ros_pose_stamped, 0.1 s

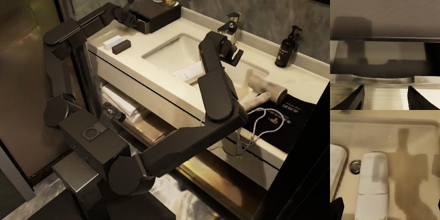R 689 -153 126, 66 4 -75, 6 -100 0, 99. L 722 449 52, 73 0 -68, 0 -100 -1, 46. Base. Camera -163 -591 760, 52 47 -71, 67 -74 0
right_pose: {position: {x: 0.6895, y: -0.1529, z: 0.1261}, orientation: {x: -0.934, y: -0.029, z: -0.355, w: 0.013}}
right_gripper: {position: 0.0989}
left_pose: {position: {x: 0.7216, y: 0.4485, z: 0.0524}, orientation: {x: -0.917, y: 0.003, z: -0.399, w: 0.002}}
left_gripper: {position: 0.0457}
base: {forward: 0.0000, left: 0.0000, turn_left: 0.000}

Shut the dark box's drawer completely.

right_gripper: {position: 0.0995}
left_pose: {position: {x: 0.7335, y: 0.4480, z: 0.0503}, orientation: {x: -0.916, y: 0.005, z: -0.400, w: 0.001}}
left_gripper: {position: 0.0465}
